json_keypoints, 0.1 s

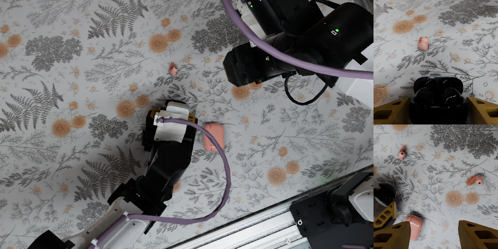R 310 -193 160, 31 18 -93, 6 -98 -17, 43. L 299 -47 34, 76 -45 -47, -52 -86 -3, 49. Camera 133 -6 762, 18 -8 -98, -36 -93 1
{"right": {"points": [273.5, -214.6, 272.5, 308.5, -162.1, 165.8, 312.1, -223.8, 155.0]}, "left": {"points": [207.1, 6.3, 90.5, 280.7, -76.8, 33.3, 316.3, -17.9, 35.0]}}

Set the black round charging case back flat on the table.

{"right": {"points": [249.1, -212.8, 254.3, 276.1, -147.8, 150.4, 298.2, -216.4, 138.9]}, "left": {"points": [206.0, 20.2, 96.8, 272.0, -54.4, 22.8, 303.9, 0.3, 23.1]}}
